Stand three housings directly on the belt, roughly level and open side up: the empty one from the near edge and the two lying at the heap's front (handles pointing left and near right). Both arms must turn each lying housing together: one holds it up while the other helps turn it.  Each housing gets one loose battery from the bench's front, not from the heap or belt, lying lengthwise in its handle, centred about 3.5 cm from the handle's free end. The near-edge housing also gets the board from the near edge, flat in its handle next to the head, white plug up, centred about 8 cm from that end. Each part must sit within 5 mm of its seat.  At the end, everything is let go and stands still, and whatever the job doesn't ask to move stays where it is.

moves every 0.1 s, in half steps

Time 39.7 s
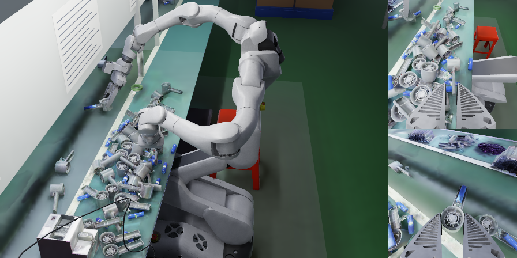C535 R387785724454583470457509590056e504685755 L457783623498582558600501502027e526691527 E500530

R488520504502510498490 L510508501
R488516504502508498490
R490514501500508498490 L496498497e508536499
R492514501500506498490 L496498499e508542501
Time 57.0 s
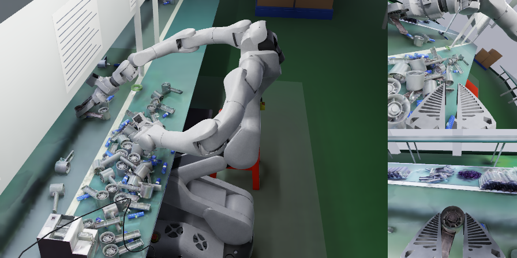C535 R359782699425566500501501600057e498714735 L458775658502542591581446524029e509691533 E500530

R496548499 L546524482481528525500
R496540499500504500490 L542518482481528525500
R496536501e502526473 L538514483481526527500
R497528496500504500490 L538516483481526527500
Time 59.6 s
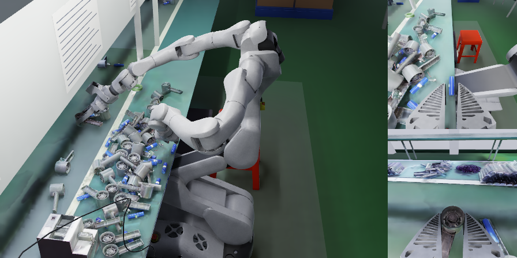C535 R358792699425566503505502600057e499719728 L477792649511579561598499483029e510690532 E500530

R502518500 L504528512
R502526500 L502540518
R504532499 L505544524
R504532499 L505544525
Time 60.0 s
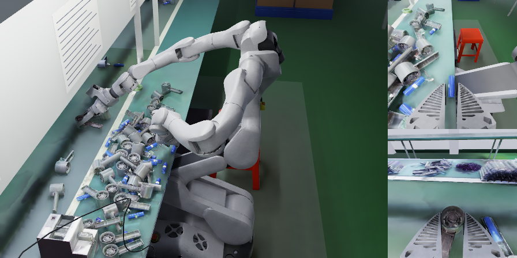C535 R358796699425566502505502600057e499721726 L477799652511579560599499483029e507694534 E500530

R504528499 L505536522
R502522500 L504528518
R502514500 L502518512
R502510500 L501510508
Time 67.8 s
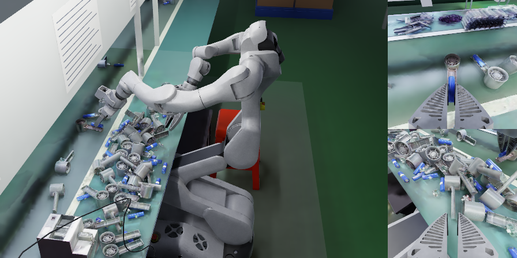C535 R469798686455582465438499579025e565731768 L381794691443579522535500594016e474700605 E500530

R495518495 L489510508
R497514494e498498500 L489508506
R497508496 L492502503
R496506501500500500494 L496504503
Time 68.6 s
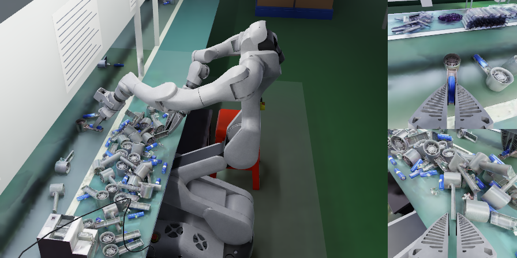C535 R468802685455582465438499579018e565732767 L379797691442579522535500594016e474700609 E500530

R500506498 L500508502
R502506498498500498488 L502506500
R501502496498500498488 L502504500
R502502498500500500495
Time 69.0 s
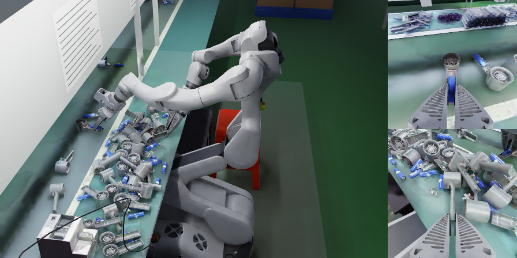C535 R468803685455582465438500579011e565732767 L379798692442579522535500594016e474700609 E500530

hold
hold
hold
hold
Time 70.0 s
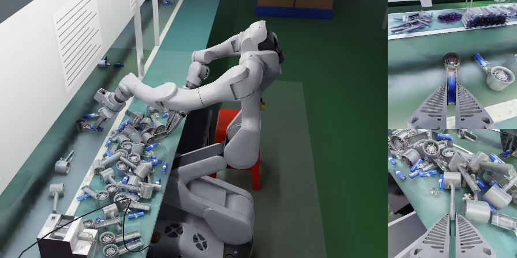C535 R468803685455582465438500579011e565732767 L379798692442579522535500594022e475700609 E500530

L500500500500500500506
hold
hold
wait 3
L502494500
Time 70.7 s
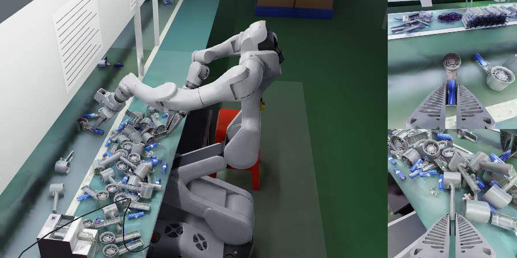C535 R468803685455582465438500579011e565732767 L379798691442579522535500594025e474700609 E500530

L504488499
L510472497
L518460496502498500500
L525446489510498501500
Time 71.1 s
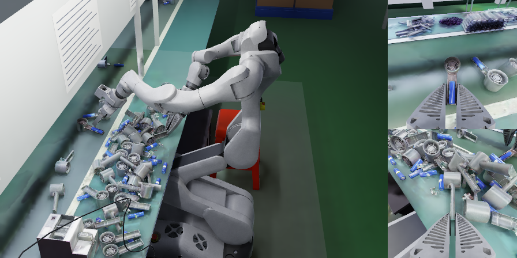C535 R468803685455582465438500579011e565732767 L381791691441578522535499594025e474700603 E500530

L530442482516498502500
L519458477512496502500
R504500499 L525462474517494504500
R504500501 L533450475525494505500
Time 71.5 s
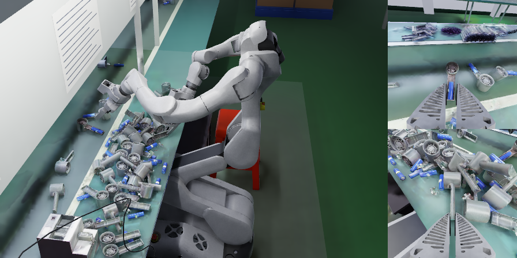C535 R468803685454582465438500579011e565732767 L385780688438572530532489594025e475705587 E500530

R504500501 L530460472523494503500
R508498503 L536470465527492504540
R513494506 L543468462535490507540
R515492506 L550482453537490507537
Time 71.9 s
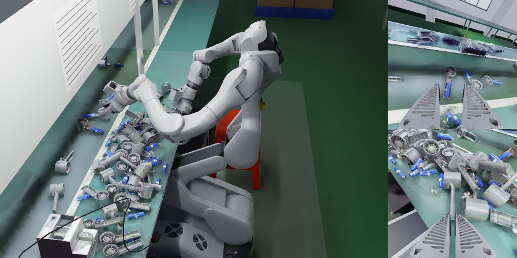C535 R470802686454582465438499579011e566730768 L392770682432561541528470591064e484713569 E500530

R517492506 L552492451537490507518
R517488506 L552496451537490507509
R519484506 L554498450537490507500
R515472504e512500498 L554496450537490507500
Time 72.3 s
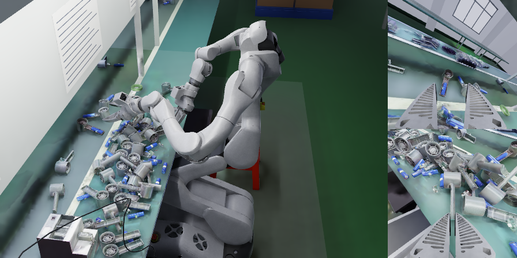C535 R472799688454582465439499579011e568726771 L401766674425543551526448582077e499722552 E500530

R512464502e505508495 L554496452537488507500
R507454493 L554496452537488507500
R493440493498502498490 L554496454537490507500
R465428495498508500490 L547498457533492506500
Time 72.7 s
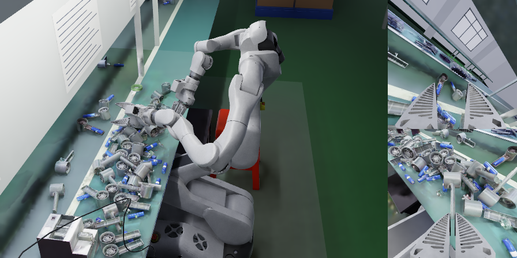C535 R473791687456582464439501579011e566727770 L410762667420526554524432569077e512726543 E500530

R453430492500512500490 L541498462529492504500
R445432493500510502490 L534494467523492505500
R436428492501510504490e418470505 L530492472521492505500
R438432490500512502490e418462503 L529488474523494505500
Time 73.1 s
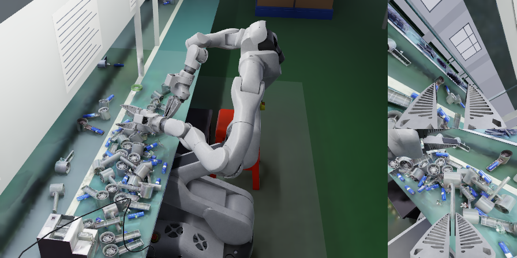C535 R467780684457584468446504584011e550726769 L417760660416511553524420555077e522729540 E500530

R425422494501516504490 L529486474525494505500
R441438496499512506490 L520494481516496502500
R446440489499510504490e445464499 L516496484514496502500
R452444486498512498490e437426511 L518490481517494504500
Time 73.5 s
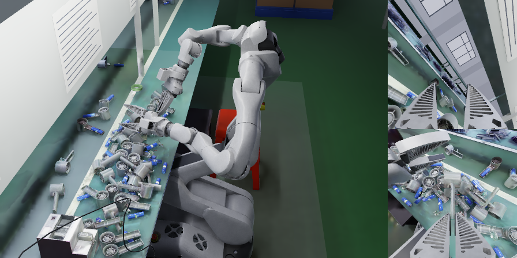C535 R459772682456585471452505588011e537720769 L421757656414502552526415546077e527732540 E500530

R430422491498514502490 L519490479521494503500
R436428501499512506490 L516496486514496502500
R445436497499510506490e460428505 L511500492514496502500
R460452491500510502490e464430503 L510494499519496504500
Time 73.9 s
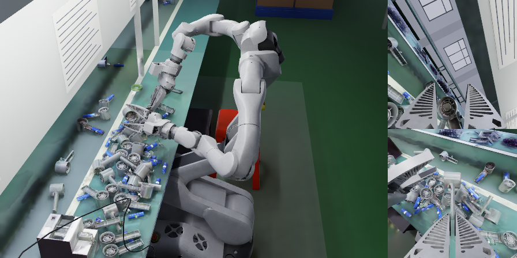C535 R451764681455585474459506591011e528706770 L424754654413493549528411537077e530735541 E500530

R455440494499510504490 L508496499518494502500
R461448493499506504490 L506498499516496500500
R475468495500504502490 L506498499512498502500
R481474494500504502490 L501500504512496502500
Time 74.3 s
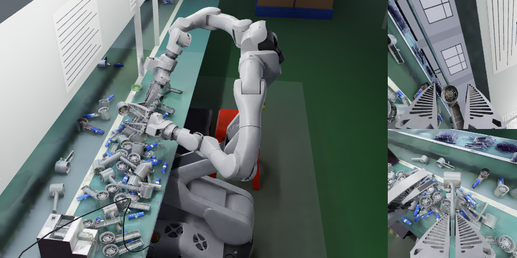C535 R445757680453585476463506593011e523698770 L425753654412487546529409528077e533740545 E500530

R481474496 L497504510514496502500
R485480496498504500490 L498502512514496502500
R490486497e494468501 L495500511512496500500
R492488497e499464504 L497498506508498501500
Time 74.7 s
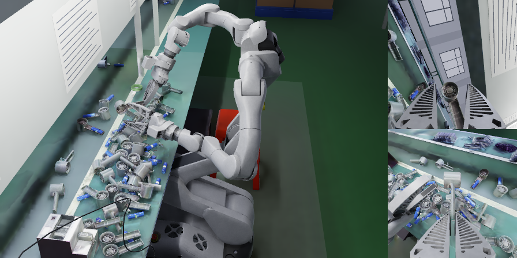C535 R444756679454586476465507593011e521694769 L425753655411482543529407522077e534745549 E500530

R490480497 L495498509506498501500
R492486499 L493502509508498501500
R496494499 L495498509508498501500
R498496498e503478504 L497500504
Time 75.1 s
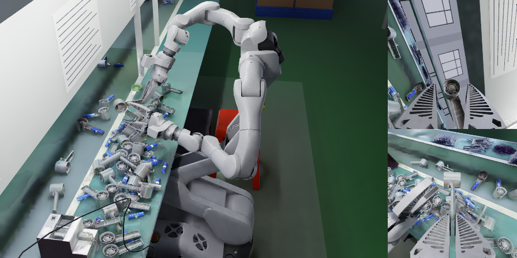C535 R443755679453585476465507593011e521691770 L425753657411480541530406518077e534748553 E500530

R498496500e503478504
R490484501
hold
R504506501
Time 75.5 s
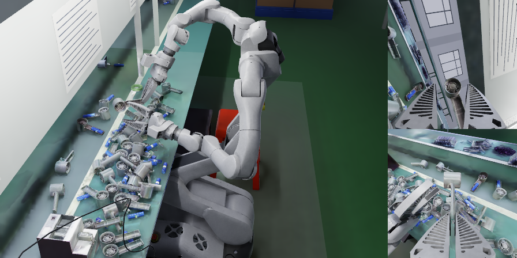C535 R442753679452585476465507593011e521689770 L425753657411479540530406518077e534748553 E500530

R502504502
hold
hold
hold
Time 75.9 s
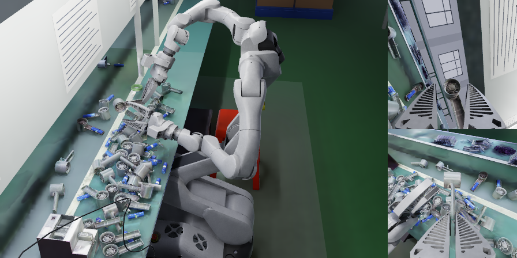C535 R442754679453585476465506593011e522689770 L425753657411479540530406518077e534748553 E500530

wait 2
L496500503
L493498507498500500500
L486498516496500499500
Re503476504 L483496522494500499500
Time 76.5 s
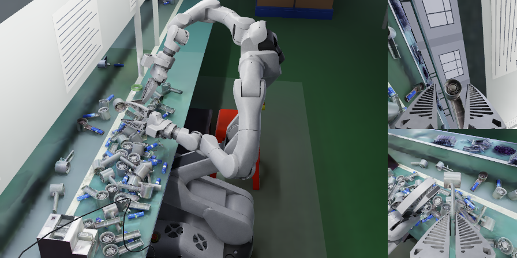C535 R443755679453585476465507593011e522688770 L422753659410481540529406519077e533749555 E500530

Re504470503 L478492529494500499500
R492484499 L475494536494502499500
L475494536
R502506502 L476494533
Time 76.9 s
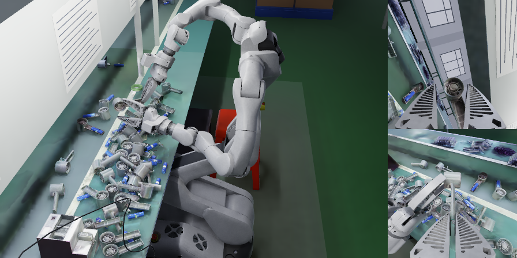C535 R442753679452585476465506593011e522685770 L417752664410483540528407522077e529750558 E500530

R504506499e504472501 L482496529
Re504468501 L485498526
R490484499 L491500519
L496498515
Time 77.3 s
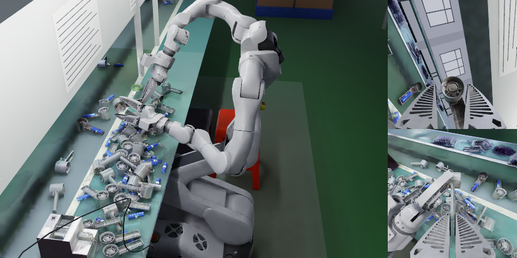C535 R442753679452585476465506593011e522682771 L414752667410482540528407522077e526751562 E500530

R502504502 L499500510498500500467
R502504502e502484502 L501500508498502500467
R502504502e502486502 L501500504498502500483
L500498502498500500488
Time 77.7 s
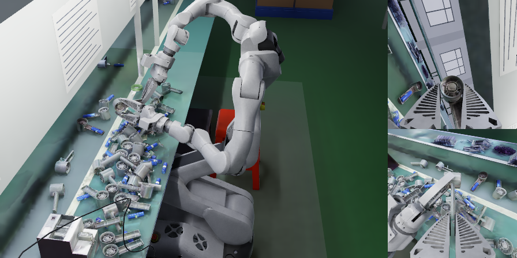C535 R442754679452585476465507593011e523681771 L414752668410483541528407522057e526751562 E500530

L500498500498500500488
L500500500498500500488
hold
hold
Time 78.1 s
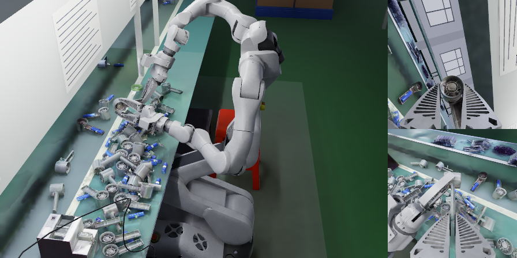C535 R442754679452585476465507593011e523680771 L414752668410483541528407523057e526751562 E500530

R500504498496502501490 L498500500496502501490
R497504496494502499490 L496500501494502501490
R495508493484506498490 L492502501484506498490
R493512491475508497490 L490502501475508497490
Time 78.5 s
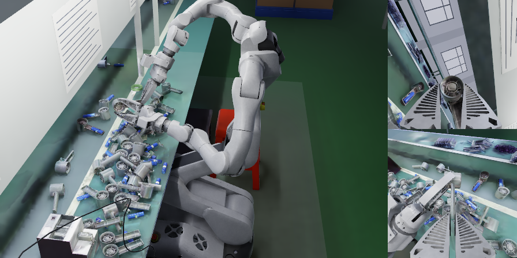C535 R441754678452583473466511593011e525682772 L413752668411485543528408527057e525749560 E500530

R490514487467510496490e547526522 L488502500467510498490e480458454
R488514485463512495490e551530521 L484502500464512499490
R488512485461512495490 L484502502461512497490
R488514485461512495490 L484502502461512497490
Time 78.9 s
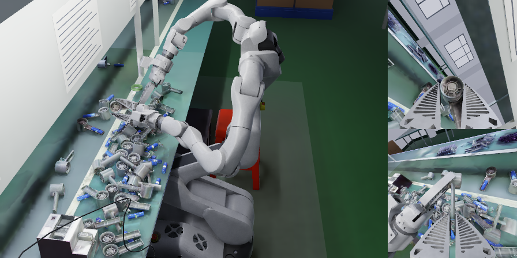C535 R439757675451575455474537589011e535689776 L410753668414501551529418549057e519738550 E500530

R488514485461512495490 L484504502461514497490
R488514483461512495490 L484504502461514497490
R486512484461512495490 L484504502461512497490
R486512484461512495490 L484504502461512497490
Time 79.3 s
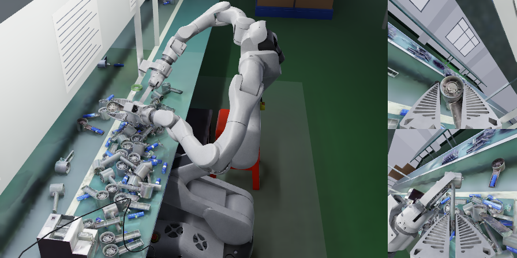C535 R436759671449562440482561577011e542695777 L406755667419517556532433567056e512726544 E500530

R486510484463512495490 L484504502461514497490
R485510482463512497490 L484502502461514497490
R485508482461512495490 L484502500461512497490
R485506482461512495490 L484502502461512495490
